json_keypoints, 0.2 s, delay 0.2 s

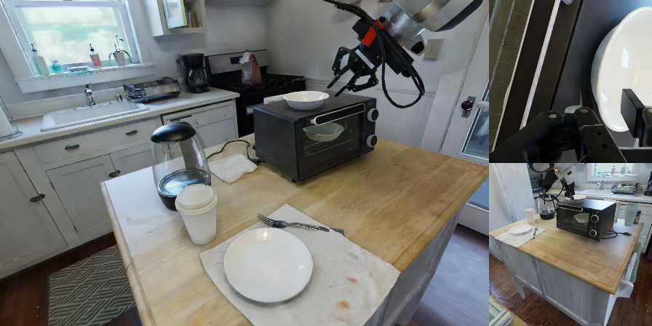R 681 -163 266, 64 16 -75, 73 18 66, 29. Camera 298 463 407, 71 -53 -46, -63 -78 -7
{"arm": {"points": [604.0, -181.7, 356.3, 663.2, -167.2, 250.1, 698.9, -158.5, 282.5]}}

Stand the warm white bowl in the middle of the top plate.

{"arm": {"points": [625.1, -175.2, 329.2, 684.5, -160.7, 223.2, 719.8, -152.0, 255.2]}}
